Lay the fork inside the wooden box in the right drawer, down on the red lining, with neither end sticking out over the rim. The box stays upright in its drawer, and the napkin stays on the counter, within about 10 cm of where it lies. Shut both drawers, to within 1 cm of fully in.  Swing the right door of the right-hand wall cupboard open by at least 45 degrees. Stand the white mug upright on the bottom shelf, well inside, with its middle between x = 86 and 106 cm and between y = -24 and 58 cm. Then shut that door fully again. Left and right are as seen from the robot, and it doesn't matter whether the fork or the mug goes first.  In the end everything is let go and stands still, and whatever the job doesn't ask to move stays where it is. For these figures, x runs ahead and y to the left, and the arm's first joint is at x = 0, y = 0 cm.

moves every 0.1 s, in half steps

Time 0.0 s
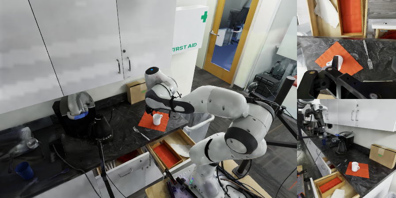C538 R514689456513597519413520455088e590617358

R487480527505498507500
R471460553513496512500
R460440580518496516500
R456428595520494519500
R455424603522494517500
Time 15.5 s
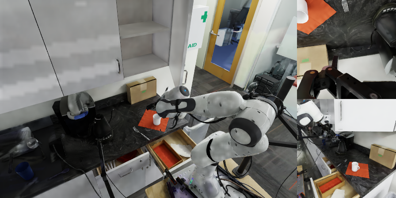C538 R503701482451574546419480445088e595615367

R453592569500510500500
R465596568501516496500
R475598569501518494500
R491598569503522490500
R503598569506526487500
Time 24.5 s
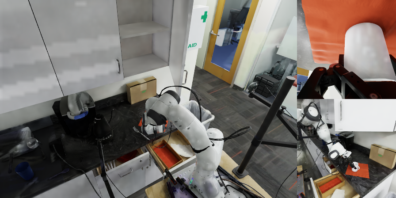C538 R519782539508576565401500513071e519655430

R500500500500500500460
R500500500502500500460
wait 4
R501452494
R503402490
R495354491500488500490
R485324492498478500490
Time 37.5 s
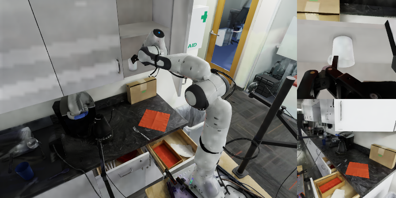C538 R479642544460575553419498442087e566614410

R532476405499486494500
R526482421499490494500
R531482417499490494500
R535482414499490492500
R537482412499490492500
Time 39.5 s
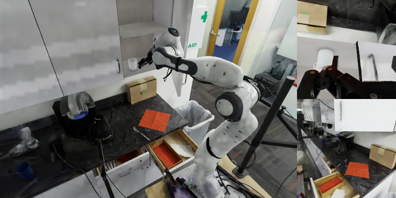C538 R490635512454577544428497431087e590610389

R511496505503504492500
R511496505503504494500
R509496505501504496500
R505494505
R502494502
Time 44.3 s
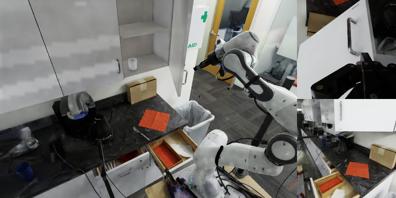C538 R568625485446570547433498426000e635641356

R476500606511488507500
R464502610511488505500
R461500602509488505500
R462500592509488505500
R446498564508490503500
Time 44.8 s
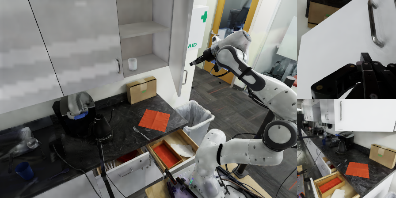C538 R565625502443566548435499424000e635635367

R427496537506492503500
R407496520506494503500
R393498515504498502500
R408500509
R404504512501502506500
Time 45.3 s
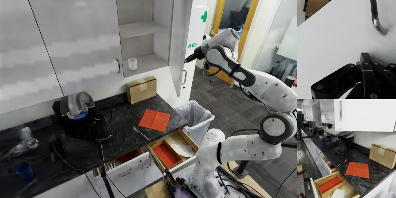C538 R552624506444566550435502424000e631630372

R397506515501504506500
R387506518499504508500
R377508519499504508500
R374508522499504508500
R374506522499506508500
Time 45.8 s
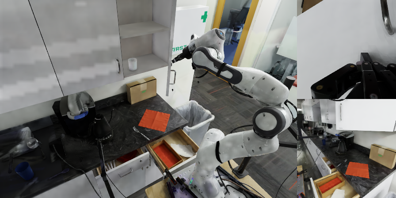C538 R536625510446566553431502428000e624624376

R378506525499506508500
R382504527499506506500
R385502530499506506500
R387498536499506506500
R388498540499506506500
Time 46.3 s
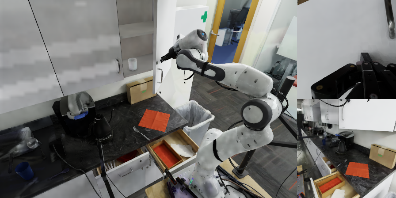C538 R518625514450566556427502432000e613617382

R388498544499506508500
R389498548499508508500
R390498553499508506500
R394496557499508506500
R395496561499508506500
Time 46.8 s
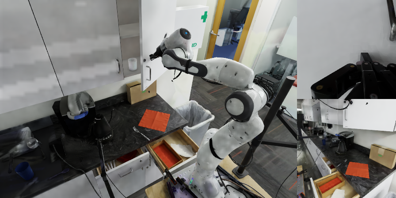C538 R501626522453566559423502436000e598612390

R397496566499508506500
R401496568499508506500
R402494572499508506500
R404494574501508506500
R404492576501508506500
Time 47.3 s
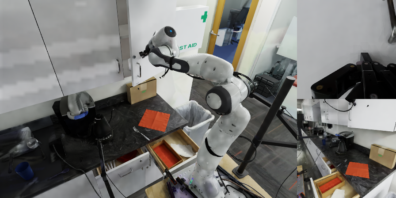C538 R486626533457566561419502441000e582610400

R406492577501508506500
R412492575501506506500
R421490569501506506500
R432490558501506506500
R451490540
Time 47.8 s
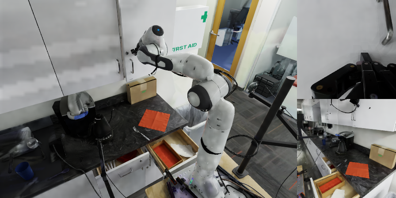C538 R473627545459565564417501445000e566613408

R463490534
R472490529
R478490527
R481492526498500502500
R483492524
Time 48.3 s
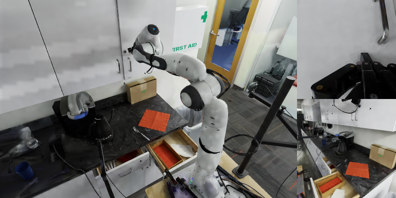C538 R469626549460565564416501446000e560616412

R485494522
R485494522500500502500
R487494525
R489494521
R490494517
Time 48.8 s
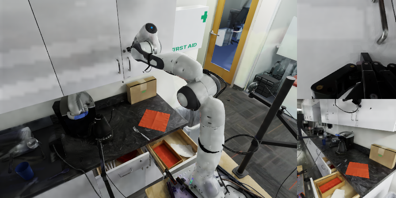C538 R467626551461566564415501447000e557617414

R492494517
R492494517
R490494517503498504500
R490494517503498504500
R490494517503498504500
R492494517503498504500
R490494517503498504500
R505506493500496502540
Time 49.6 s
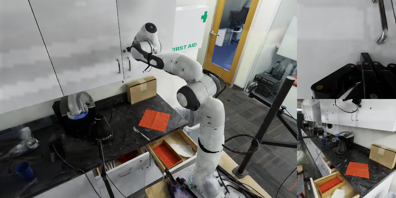C538 R467626551461566564415500447002e557617415

R518520470496496499540
R500500500500500500540
R500500500500500500540
R498494500500500500533
R498496500500500500524
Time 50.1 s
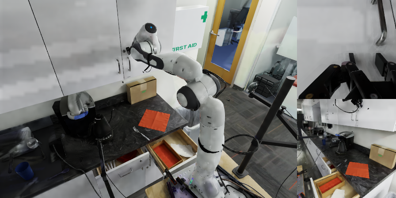C538 R467627550461567563415501447045e557617415

R500496500500500500515
R500496500500500500505
hold
hold
hold
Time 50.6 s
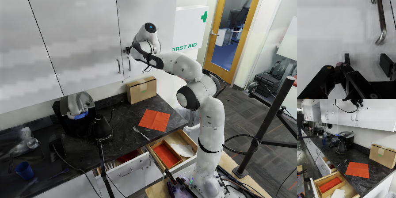C538 R467626550461567563415501447054e557617414

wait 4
R515514476496498499500
R528526453494498497500
R541538429490496497500
R548550409487494494500
R549560397483490494500
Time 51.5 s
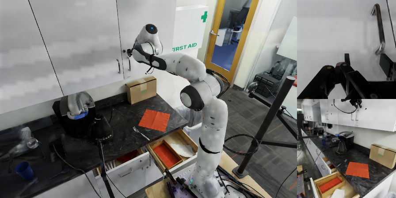C538 R471630546463570561415502447054e561615412

R548568393483488494500
R541580400481488492500
R532592407481488490500
R525598414481488490500
R518602426483488488500
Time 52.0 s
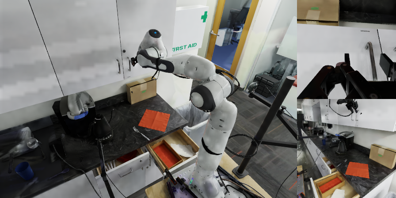C538 R477644534466579551417501444054e569612406

R513602433483488488500
R512602439485488488500
R512602441485488488500
R511600443485488488500
R511598445485488488500
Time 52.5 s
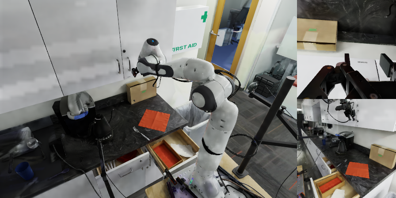C538 R479663528472586542418501442054e570612406

R509598447487488488500
R507598446487488490500
R507600448487490490500
R506600452487490490500
R504600454487490490500
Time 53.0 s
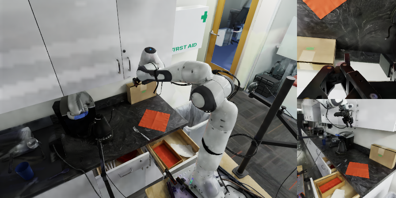C538 R481680522478592533419502441054e569612406

R502600454489490491500
R502602454487490492500
R500602454487488492500
R500600456487488494500
R497600457486488496500
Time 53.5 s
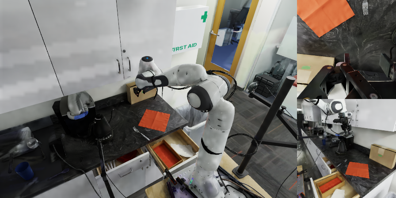C538 R483698516486596525421504439054e565613407

R495600457486488496500
R493600459488488497500
R493600459488488497500
R493600459488488498500
R495600459488486498500
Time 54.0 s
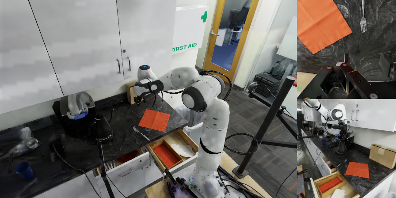C538 R485716510492598516423504436054e560615410

R495600459488486498500
R497600459490486499500
R497598459490486499500
R499598460490486499500
R499598460490488501500
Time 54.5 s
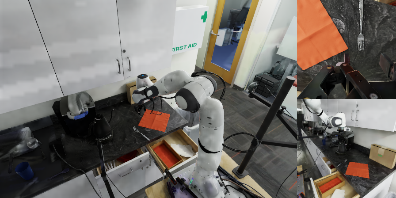C538 R486734505497600509427504432054e553618413

R501598462490488501500e479516524
R503600464492488501500e478518527
R504600468492490501500
R504600470494490501500
R501600474494492503500
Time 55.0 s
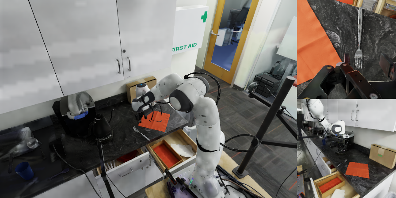C538 R487752500501600503430503429054e546623418

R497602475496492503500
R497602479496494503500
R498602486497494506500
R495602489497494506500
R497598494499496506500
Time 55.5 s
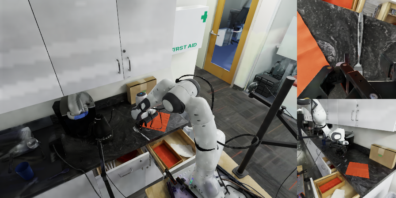C538 R488771497503600500431502428054e539630424

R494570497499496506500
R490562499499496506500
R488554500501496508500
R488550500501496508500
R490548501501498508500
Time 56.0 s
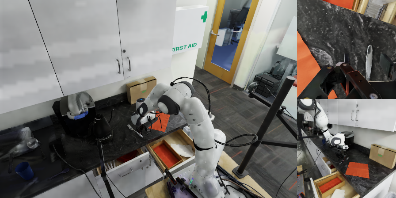C538 R488783497503600500431502427054e534636428

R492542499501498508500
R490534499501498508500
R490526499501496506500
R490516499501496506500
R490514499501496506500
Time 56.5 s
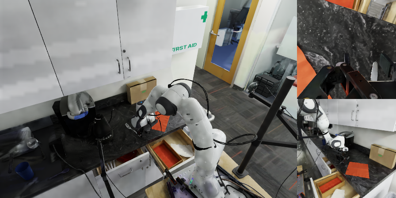C538 R488789497503600500431502427054e531640430

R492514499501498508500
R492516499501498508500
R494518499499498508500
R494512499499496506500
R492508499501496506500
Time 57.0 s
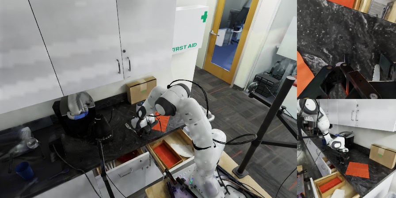C538 R488792497503600499431502427054e531642431

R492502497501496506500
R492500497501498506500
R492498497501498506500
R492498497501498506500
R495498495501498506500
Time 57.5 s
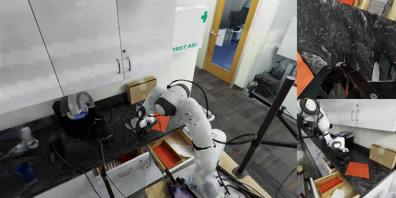C538 R487792497501600500432501427054e530642432

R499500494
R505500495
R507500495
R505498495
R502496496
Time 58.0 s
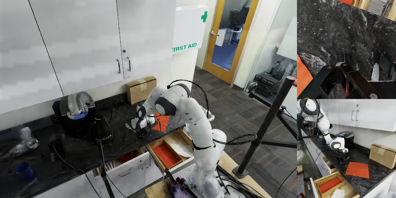C538 R487793497500600500432500427054e531642432

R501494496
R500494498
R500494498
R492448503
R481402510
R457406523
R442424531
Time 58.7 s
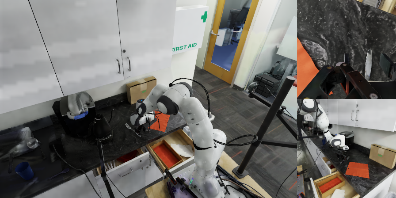C538 R482783499497600500432498426054e533639430

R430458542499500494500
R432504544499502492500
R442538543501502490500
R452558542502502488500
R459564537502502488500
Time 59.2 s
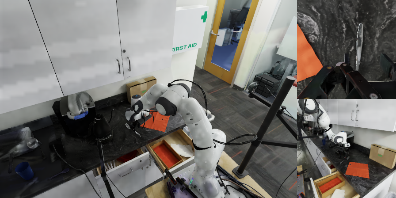C538 R472780504495600500433497426054e531641431

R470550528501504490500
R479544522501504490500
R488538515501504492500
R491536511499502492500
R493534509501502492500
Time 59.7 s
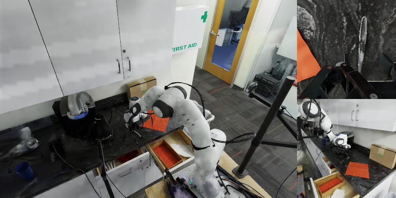C538 R470786506497600500433498426054e527647433

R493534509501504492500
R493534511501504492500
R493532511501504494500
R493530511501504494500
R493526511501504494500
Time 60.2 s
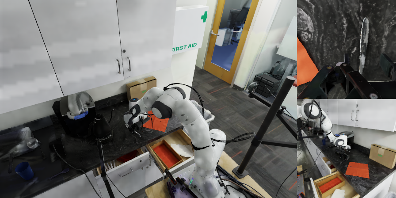C538 R470789506498600499433498426054e526649434

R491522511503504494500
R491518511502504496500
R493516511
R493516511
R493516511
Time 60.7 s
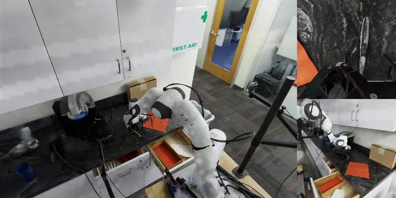C538 R469790506498600499433498426054e526650434

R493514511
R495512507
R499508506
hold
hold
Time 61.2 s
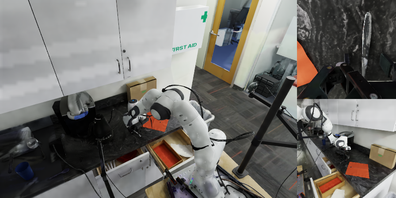C538 R468793507499600500432500427054e525653435

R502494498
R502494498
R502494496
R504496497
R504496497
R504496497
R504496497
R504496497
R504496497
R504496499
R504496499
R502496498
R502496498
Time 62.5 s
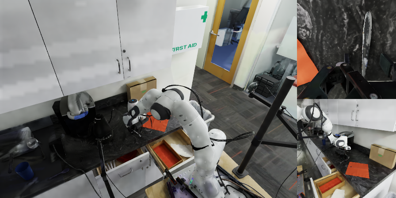C538 R468792507500600500432500427054e525653435

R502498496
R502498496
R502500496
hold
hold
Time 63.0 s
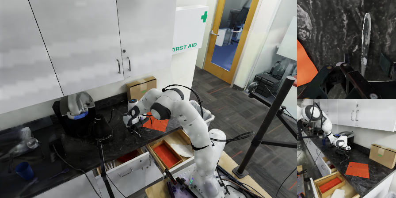C538 R469792507500600500432500427054e525652435

hold
hold
hold
R500500502500500500460
R500500502500500500460
R500500502500500500460
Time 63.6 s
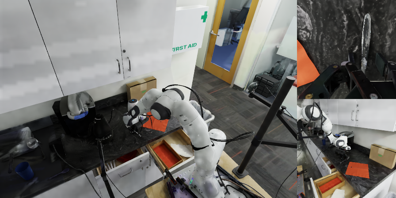C538 R469792507500600500432500427036e525652435

R498500502500500500460
R498500502500500500469
R500502500500500500478
R500502500500500500488
R500502500500500500490
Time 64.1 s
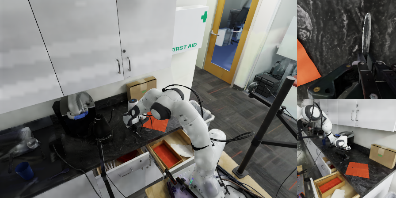C538 R469791507500600500432500427010e525651434

R500502500500500500490
R500502500500500500490
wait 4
R506454497500502500490
R513406492500504500490
R538402475500506500490
R560410457498506498490
R582436440498506498490
R569462448
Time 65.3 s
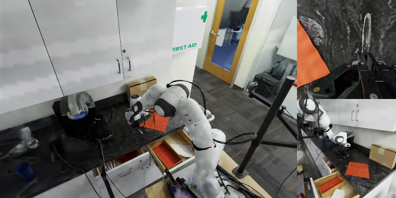C538 R476779503500600500430500429010e530641430

R571478447
R571486451504504501490
R577490447504504502490
R584488444504504502490
R584484442503504504490
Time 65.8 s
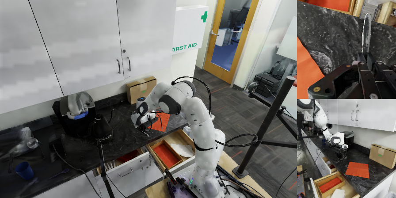C538 R490780494502600499427501431010e536633426

R584480444503504506490
R584480444503502506490
R584480444503502508490
R581480446503502508490
R583480448503500508490
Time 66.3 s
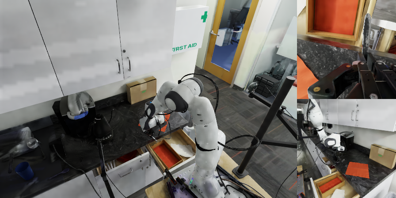C538 R506780483502600499425501434010e543626421

R583480450503500506490
R581480452505500507490
R580482454505502507490
R580486454505502505490
R580488456506500503490
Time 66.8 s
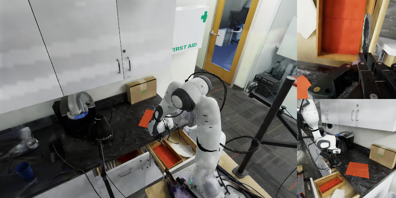C538 R522780473503600500423502436010e550621418

R578500459506502503490
R574512461506502503490
R569522464506504503490
R558542473503506504490
R544554483503506506490
